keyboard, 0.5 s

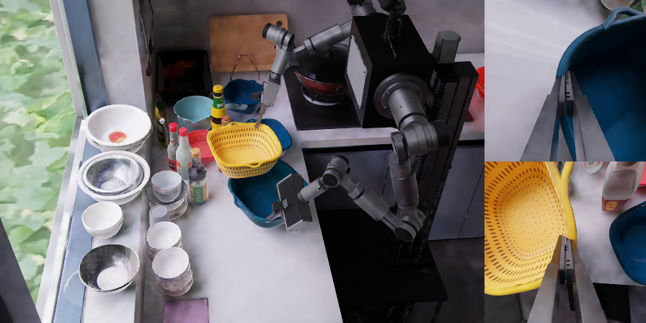R 53 1288 1633, -33 88 -34, 6 37 93, 2. L 86 1447 1335, -56 80 22, -18 -37 91, 2. Base. Camera 1569, 0 67 75, 100 0 0

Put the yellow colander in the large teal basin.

R> x2 L> d2 f2 w12 x2
